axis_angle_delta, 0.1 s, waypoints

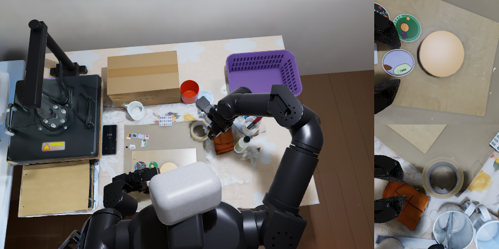R 382 -163 105, 0 0 -100, 59 -81 0, 24. L 202 153 18, 6 -34 -94, -99 -17 0, 59. Camera 77 -13 1296, 29 -2 -96, -9 -100 -1

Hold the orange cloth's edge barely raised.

right position: 0.0 0.0 0.0; rotation: 0.66 -0.50 -0.56 0.1; gripper: 2.3
left position: 0.0 -0.1 0.8; rotation: -0.53 0.81 0.25 0.5
